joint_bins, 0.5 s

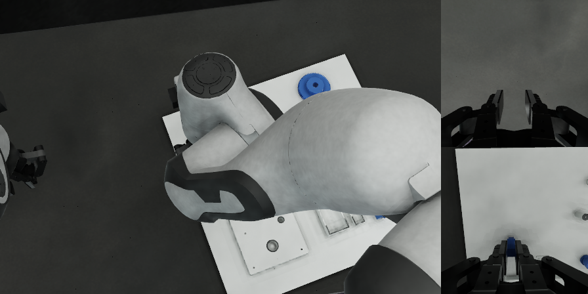R joints 21 22 5 -132 -4 155 -25, 468 -14 40, 0 0 -100, 16 -99 0, 9. L joints 14 -10 -9 -148 -2 139 -48, 430 290 181, 0 0 -100, 18 -98 0, 26. Camera 157 26 1007, 31 -6 -95, -18 -98 0

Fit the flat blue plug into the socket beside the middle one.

142 104 120 117 109 97 150 0 128 128 128 128 128 128 128 79
